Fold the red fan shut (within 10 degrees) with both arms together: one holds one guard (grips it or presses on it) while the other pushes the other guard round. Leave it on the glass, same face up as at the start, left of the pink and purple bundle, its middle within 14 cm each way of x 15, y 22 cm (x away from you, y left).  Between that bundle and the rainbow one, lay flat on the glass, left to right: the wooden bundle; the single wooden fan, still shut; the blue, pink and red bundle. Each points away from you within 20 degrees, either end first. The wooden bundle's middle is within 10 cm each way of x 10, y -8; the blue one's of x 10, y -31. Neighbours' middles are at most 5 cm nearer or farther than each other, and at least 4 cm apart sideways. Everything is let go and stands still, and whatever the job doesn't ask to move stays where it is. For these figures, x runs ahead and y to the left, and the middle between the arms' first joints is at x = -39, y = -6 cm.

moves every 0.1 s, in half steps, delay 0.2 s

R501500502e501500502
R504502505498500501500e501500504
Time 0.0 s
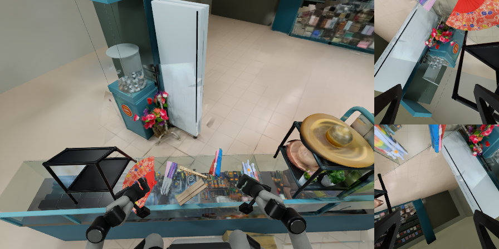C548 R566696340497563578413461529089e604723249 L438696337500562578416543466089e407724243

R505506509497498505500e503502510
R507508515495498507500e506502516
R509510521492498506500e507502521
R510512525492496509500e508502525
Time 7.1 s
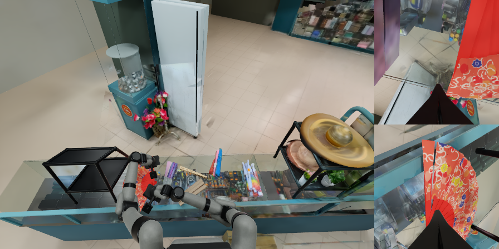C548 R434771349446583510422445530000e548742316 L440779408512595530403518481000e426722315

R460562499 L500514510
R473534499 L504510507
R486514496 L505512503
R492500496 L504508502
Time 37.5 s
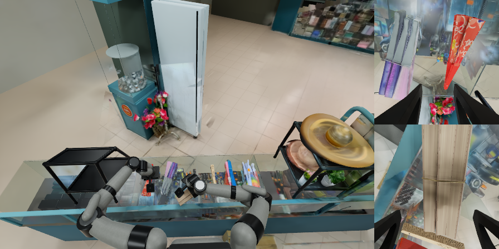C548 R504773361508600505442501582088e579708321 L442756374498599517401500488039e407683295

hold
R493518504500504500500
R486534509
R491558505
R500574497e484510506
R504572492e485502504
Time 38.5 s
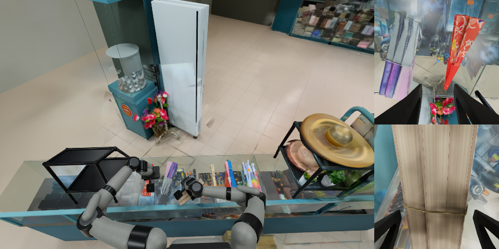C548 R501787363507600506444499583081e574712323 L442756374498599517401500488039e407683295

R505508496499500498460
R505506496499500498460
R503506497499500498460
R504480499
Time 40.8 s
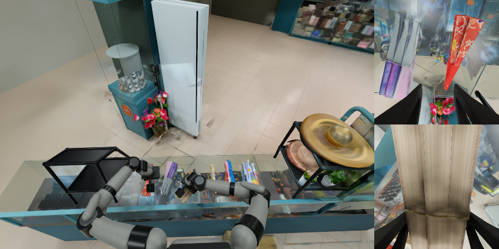C548 R502777367506600507426500567065e577704323 L442756374498599517401500488039e407683295

R509492552501444502490
R508496550501444502490
R504494549501444502490
R496500542501446502490
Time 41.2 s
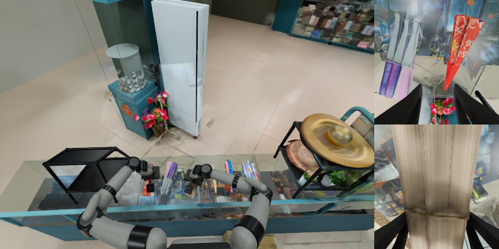C548 R507778377504600508406501534065e576700324 L442756374498599517401500488039e407683295

R493508539501450502490
R491530523501470502490
R485548507500490503490
R486546493
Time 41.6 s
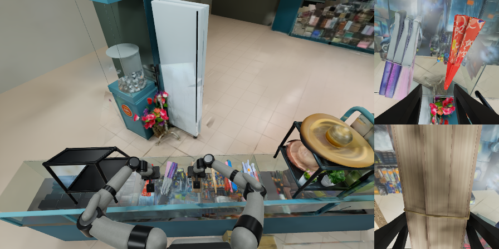C548 R510779386502600510400502500065e571701327 L442756374498599517401500488039e407683295

R488528495
R490512500
R489508499
R489506499501498502524
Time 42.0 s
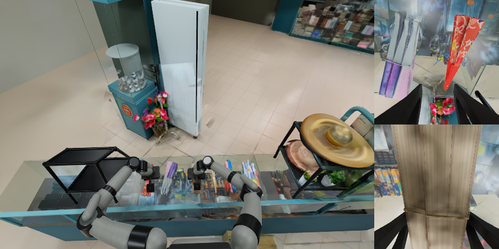C548 R509787386501600509400501498065e568705328 L442756374498599517401500488039e407683295

R490504498501498502524
R489502496500498500522
R492502496498498501505
R492502496e499514498
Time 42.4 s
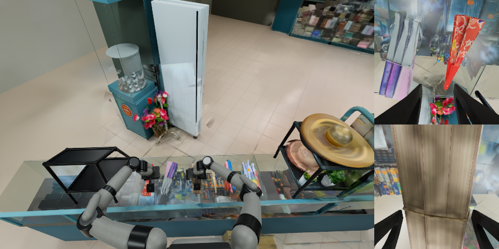C548 R509787387501600510400501498086e568706328 L442756374498599517401500488039e407683295

R492502496e500514500
R498504494
R497502497
hold
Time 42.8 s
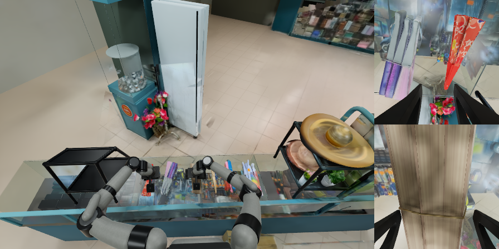C548 R508787387499600510400499498088e568707328 L442756374498599517401500488039e407683295

hold
hold
hold
hold
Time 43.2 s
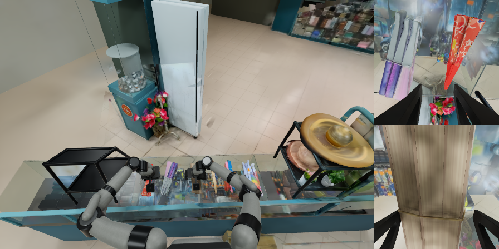C548 R508788386500600509400500497088e568707328 L442756374498599517401500488039e407683295

R500468500 L486522501500504500527
R500438500 L473544502500508500527
R500396497 L450578502496512501516
R511376494 L439596504494516499500
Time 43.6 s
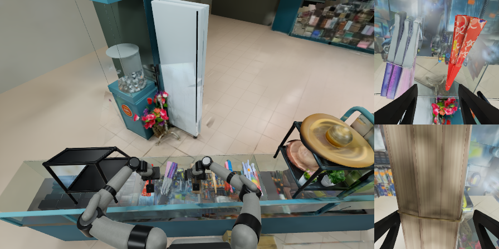C548 R507785385500600508400500496088e569706327 L441758374499599517400500491057e407685295

R511388457 L447598502494512499500
R514408426 L463594497494510499500
R517444421e556456461 L483574498497506500500e499566506
R521464444e541468468 L490560500e500556500
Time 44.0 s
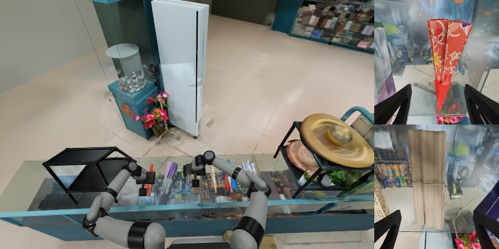C548 R505762379498600510400499495088e575694325 L431775375500599514400500501065e406695297

R515484474 L495536497
R509494492 L497514497
R507498502
R507500502 L495496504
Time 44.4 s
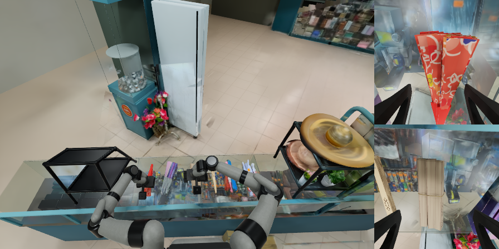C548 R507756368499600510400500495088e582688320 L429786374501599513400500503065e406704298

R506500501 L495496504
L495498504
L495498504
L497498503
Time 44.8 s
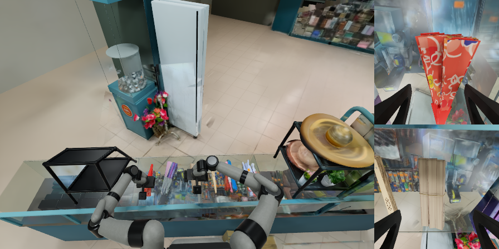C548 R508756368499600509400500496088e582688320 L429786374501599513400501503065e406704298

hold
hold
L496504501500500500505
L493510501500500500505
L494510499
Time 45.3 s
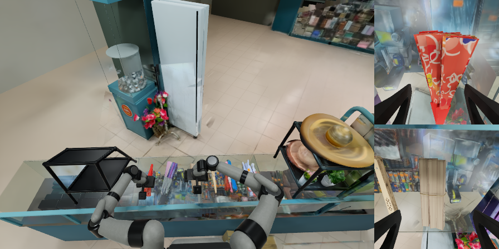C548 R508756368499600509400500496088e582687320 L429785374501599513400500503066e406704298

L501518494
L502520496
L502516499
L502514499
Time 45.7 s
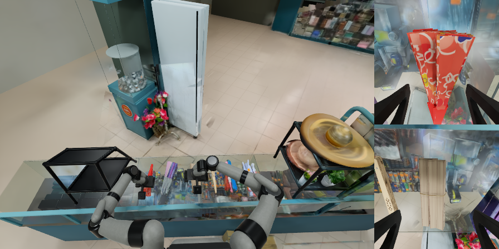C548 R508756368499600509400500496088e582687320 L428787375500599514400500503069e407705298

L503516497
L502516499
L500516497
L502512499
